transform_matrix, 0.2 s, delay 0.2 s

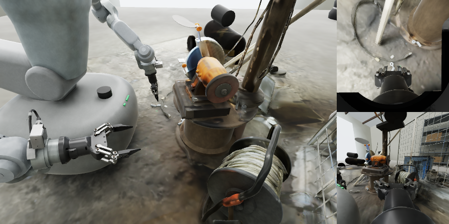R 313 -265 321, 87 47 -14, 47 -88 0, 96. L 271 323 69, 17 4 -98, 18 -98 0, 41. Camera 455 -611 699, -9 78 -62, 99 12 0
right matrix: 0.118 0.472 0.873 0.313 0.067 -0.881 0.468 -0.265 0.991 0.004 -0.136 0.321; gripper: 0.096
left matrix: 0.968 0.182 0.172 0.271 0.178 -0.983 0.036 0.323 0.175 -0.004 -0.985 0.069; gripper: 0.041

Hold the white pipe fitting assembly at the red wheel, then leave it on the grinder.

right matrix: 0.118 0.472 0.873 0.313 0.067 -0.881 0.468 -0.266 0.991 0.004 -0.136 0.321; gripper: 0.097
left matrix: 0.951 0.259 0.171 0.275 0.254 -0.966 0.048 0.324 0.178 -0.002 -0.984 0.044; gripper: 0.040
